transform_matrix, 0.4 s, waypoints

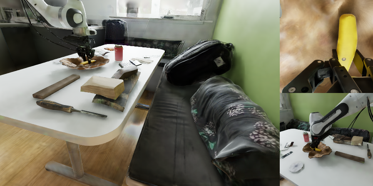R 764 223 35, 10 3 -99, -24 97 0, 33. Camera 181 -561 302, 76 46 -47, 54 -84 6
matrix: -0.965 -0.243 0.101 0.764 -0.241 0.970 0.028 0.223 -0.105 0.003 -0.994 0.035; gripper: 0.033

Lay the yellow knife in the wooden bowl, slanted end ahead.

matrix: -0.965 -0.244 0.100 0.764 -0.242 0.970 0.030 0.225 -0.104 0.004 -0.995 0.034; gripper: 0.055
